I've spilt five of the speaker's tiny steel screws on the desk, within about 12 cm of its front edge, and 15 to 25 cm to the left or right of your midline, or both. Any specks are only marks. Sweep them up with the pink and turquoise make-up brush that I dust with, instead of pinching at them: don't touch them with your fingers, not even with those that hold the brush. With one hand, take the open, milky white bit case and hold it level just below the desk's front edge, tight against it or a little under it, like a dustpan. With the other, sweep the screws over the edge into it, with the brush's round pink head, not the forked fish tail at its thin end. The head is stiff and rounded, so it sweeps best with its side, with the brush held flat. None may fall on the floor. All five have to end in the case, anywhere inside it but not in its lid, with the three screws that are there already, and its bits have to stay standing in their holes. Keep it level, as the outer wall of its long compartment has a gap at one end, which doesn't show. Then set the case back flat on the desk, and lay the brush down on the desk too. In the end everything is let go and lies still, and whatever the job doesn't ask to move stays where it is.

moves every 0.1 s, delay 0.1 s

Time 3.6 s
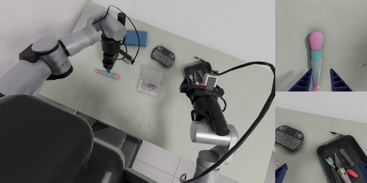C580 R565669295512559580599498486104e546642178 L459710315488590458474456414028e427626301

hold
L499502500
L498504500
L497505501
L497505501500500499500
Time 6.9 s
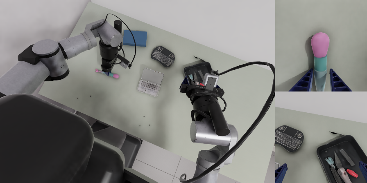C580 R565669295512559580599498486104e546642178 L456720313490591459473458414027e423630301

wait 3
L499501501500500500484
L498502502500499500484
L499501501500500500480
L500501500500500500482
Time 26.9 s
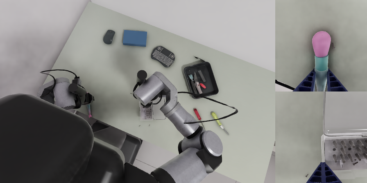C580 R506711276500600500500500400002e550637225 L427721272501600501598499520018e366659252

R504498489500518500499
R505498488500518500499
R505498489500518500499
R505498489500518501499e507496488
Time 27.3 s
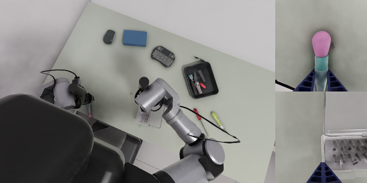C580 R508711271500600500472500404002e552638219 L427721272501600501598499520018e366659252

R505498489500519501499e508495488
R504499488500518500499
R504499486500518500499
R505499483500518500499
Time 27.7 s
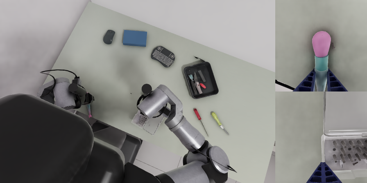C580 R510710266500600500446500416002e554637213 L427721272501600501598499520018e366659252

R506500479500518500499
R506501477499518500499
R507502474500518500499
R508502472500519500499e507490469
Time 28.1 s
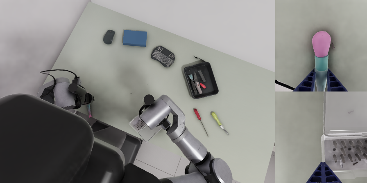C580 R513711258500600500425500434002e555636203 L427721272501600501598499520018e366659252

R507503467500518501499e506488466
R508504466500517500499
R504502478499510500499
R504502480500510501499
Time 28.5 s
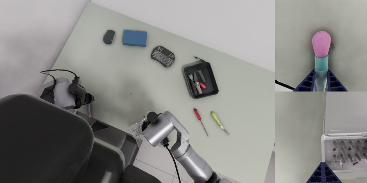C580 R516712245500600500410500455002e557632189 L427721272501600501598499520018e366659252

R507503473501516500499
R504503476499511500499
R503502478499511501499
R508502472500516500499
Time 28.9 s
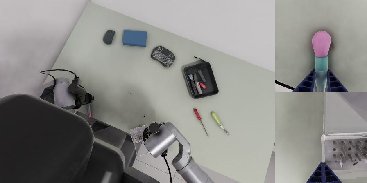C580 R519713236500600500404500472002e557627179 L427721272501600501598499520018e366659252

R505502477499510500499
R504502477500511501499
R508503472501516500499e492479470
R505503475499510500499e492488478
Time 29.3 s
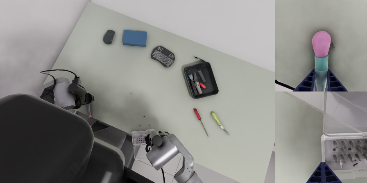C580 R521714226500600501400500492002e556620170 L427721272501600501598499520018e366659252

R505503478499511500499
R508503472500516500499
R505503477499511500499
R505502477499511500499
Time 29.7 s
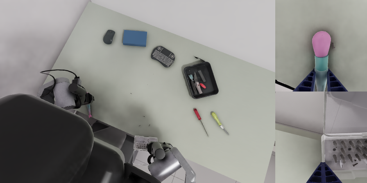C580 R524716215500600500401500511002e552612161 L427721272501600501598499520018e366659252

R508503472501516500499
R505503475499511500499e485487479
R505504477499511500499e479494476
R507505474500516500499
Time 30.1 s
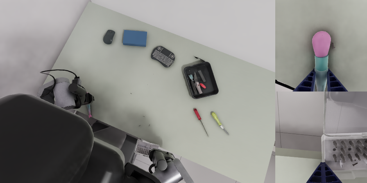C580 R526717206500600501404500528002e548607154 L427721272501600501598499520018e366659252

R495514483499510500499
R481521502499503500499e467541484
R483515507e473534488
R484515508
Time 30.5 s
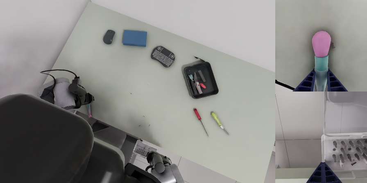C580 R522722202500600500408500539002e537613146 L427721272501600501598499520018e366659252

R481519509
R482514507
R486512505
R486514506
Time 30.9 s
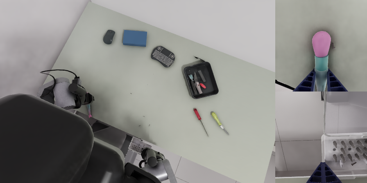C580 R516728205500600500408500539002e531624146 L427721272501600501598499520018e366659252

R485513506e482519501
R489510504e484515500
R494506502
R494505502
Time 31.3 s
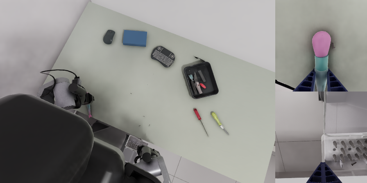C580 R512733207500600500408500539002e525630147 L427721272501600501598499520018e366659252

R494505503
R493505502
R495505502
R495505502
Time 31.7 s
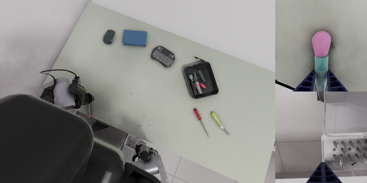C580 R509735208500600500408500540002e523633147 L427721272501600501598499520018e366659252

R495505502
R495505502
R496503501
R498501501
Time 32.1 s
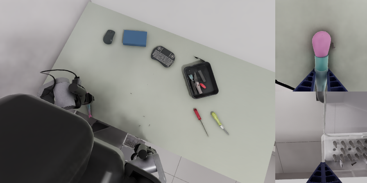C580 R508736209500600500408500540002e522635148 L427721272501600501598499520018e366659252

hold
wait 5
L503500501500501500490
L505500502499503500490
L509499502499501500490
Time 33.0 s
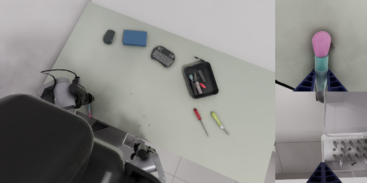C580 R508736209500600500408500539002e521635148 L427721272501600501598499519018e366659253

L511499502e505499520
L512499502500498500490e504498522
L511501503501497500490
L512502501500496500490
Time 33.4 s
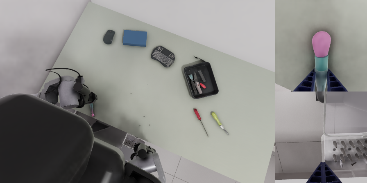C580 R508736209500600500408500539002e521635148 L431721273500600501598499521018e369660259

L512501501500496500490e508500515
L515501501500495500490e510499520
L516501503500497499490
L512503502499497500490
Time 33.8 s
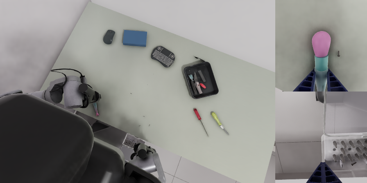C580 R508736209500600500408500539002e521635148 L436722274500600501596499527018e373660263

L512503502499496500490
L511501502e507497518
L517502502500496500490e511496523
L514502504
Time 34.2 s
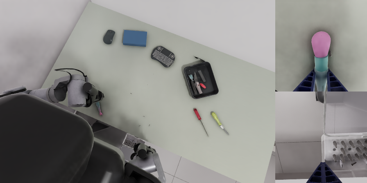C580 R507736209500600500408500539002e521635148 L440722275500600501595499531018e376660267

L510502502
L511501502
L510500502e508493520
L509499501e506490524
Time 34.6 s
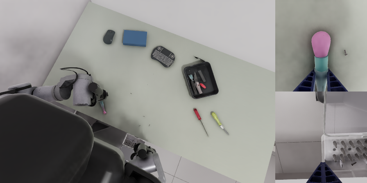C580 R507736209500600500408500539002e521635148 L445722276501600501595499532018e381660271

L507498503
L506499502
L504501500e502493514
L504503500e502491517
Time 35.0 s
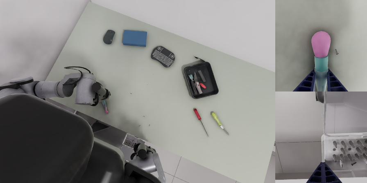C580 R507736209500600500408500539002e521635148 L448722277501600501595499532018e383657277

L504502503
L504501502
L504499501
L502499500e503493512
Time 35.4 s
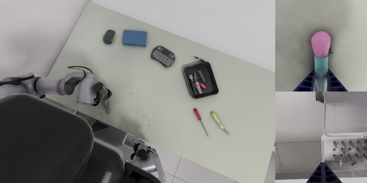C580 R507736209500600500408500539002e521635148 L450722277501600501595499531018e384655281

Le501492512
L500501502
L501503499
L500500500
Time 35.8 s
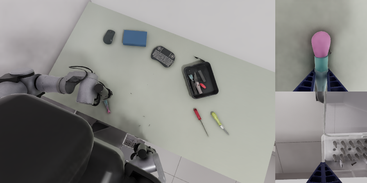C580 R507736209500600500408500539002e521635148 L450722277500600501595499532018e385654284

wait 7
L502500500500503501490
L504500501499506502490
L508500502499509501490
L510499502500511500490e513487519
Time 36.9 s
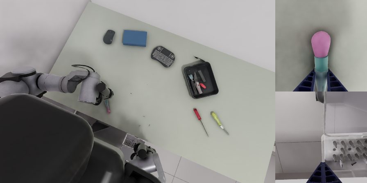C580 R507736209500600500408500539002e521635148 L452722278499600501597501526018e387653286

L511499501500512500490e514485521
L509499504501513501490
L510501502500512500490
L511503500500512500490
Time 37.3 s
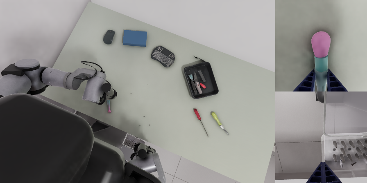C580 R507736209500600500408500539002e521635148 L456722279499600501600501508018e393649292

L511503499500508500490e515492509
L512502498500505500490e516491509
L512501499
L514499498
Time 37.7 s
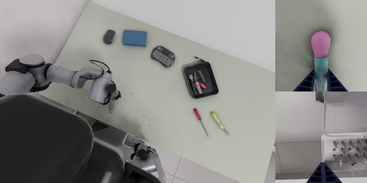C580 R507736209500600500408500539002e521635148 L461722279500600502600500497018e399646294

L514499497
L514500497
L513501498e516494504
L513503499e516493504
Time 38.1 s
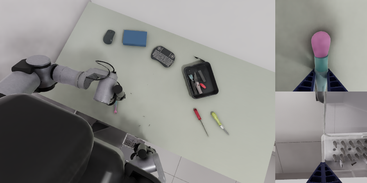C580 R507736209500600500408500539002e521635148 L467722278500600501600500497018e405646294

L514502499
L514501498
L513499498
L513498498
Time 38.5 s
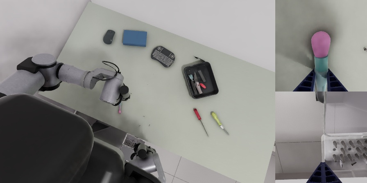C580 R507736209500600500408500539002e521635148 L473722278500600502600501497018e411644294

L514497498
L515499498e517491502
L514502499e517491502
L514504500
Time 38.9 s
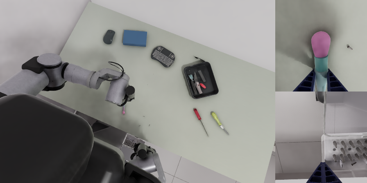C580 R507736209500600500408500539002e521635148 L479722277500600501600500497018e417643294

L514504498
L514503498
L516504498499504501490e519494496
L515500497499510500490
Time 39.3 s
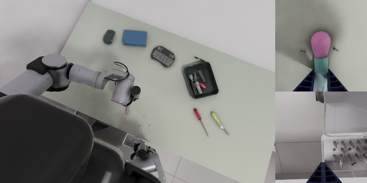C580 R507736209500600500408500539002e521635148 L484722277499600501600501495019e422642293

L507500501501513500490
L505500500501515500490
L504500499500516500490
L504500499500516500490
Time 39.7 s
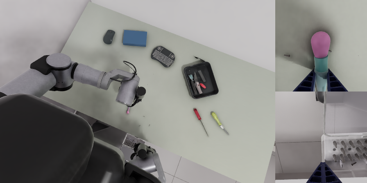C580 R507736209500600500408500539002e521635148 L488722277500600502597501475018e427639292

L504499499500515500490
L504499498500515500490
L504500498500515500490
L504502498500516501490e509491501
